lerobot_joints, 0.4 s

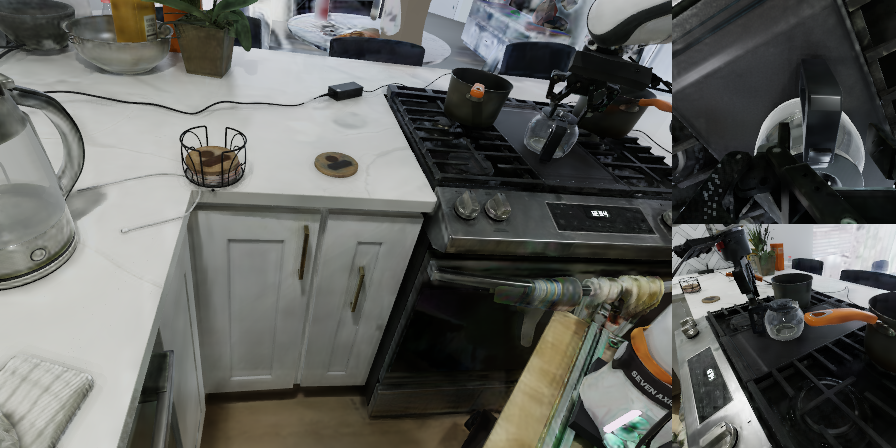R joints -11 -9 -36 -126 -13 131 31, 359 -429 145, 6 -20 -98, 95 31 -1, 55. Camera 209 635 461, 45 -64 -62, -74 -66 14
{"j1.pos": -11.4, "j2.pos": -8.8, "j3.pos": -36.1, "j4.pos": -126.5, "j5.pos": -12.8, "j6.pos": 130.7, "j7.pos": 31.4, "grip.pos": 65}

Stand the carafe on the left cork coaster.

{"j1.pos": -11.8, "j2.pos": -7.5, "j3.pos": -36.1, "j4.pos": -129.2, "j5.pos": -12.2, "j6.pos": 134.6, "j7.pos": 32.9, "grip.pos": 64}
